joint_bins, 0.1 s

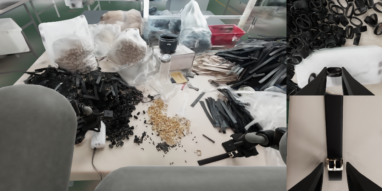R joints 15 79 -11 -107 -22 -10 -55, 339 -369 18, -4 17 -99, 97 24 0, 33. L joints -16 59 -37 -97 -15 18 -59, 449 286 51, 0 -20 -98, -100 -10 2, 22. Torso joints 720. Base. Camera 63 61 690, 70 0 -72, 0 -100 1

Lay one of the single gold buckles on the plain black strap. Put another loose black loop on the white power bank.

128 128 128 128 128 128 128 96 128 128 128 128 128 128 128 90 128 128 128 128
